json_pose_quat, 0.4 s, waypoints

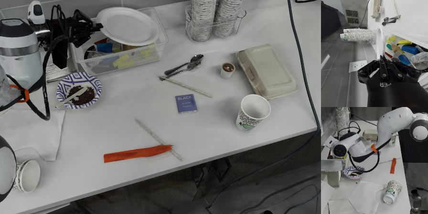R 831 -253 173, 38 -87 -33, -13 30 -95, 5. Camera 118 -326 804, 51 -10 -85, -17 -99 2
{"arm": {"position": [0.831, -0.253, 0.173], "rotation": [0.118, -0.164, 0.797, -0.569], "gripper": 0.005}}

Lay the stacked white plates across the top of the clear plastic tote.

{"arm": {"position": [0.828, -0.250, 0.130], "rotation": [0.091, -0.179, 0.871, -0.449], "gripper": 0.000}}
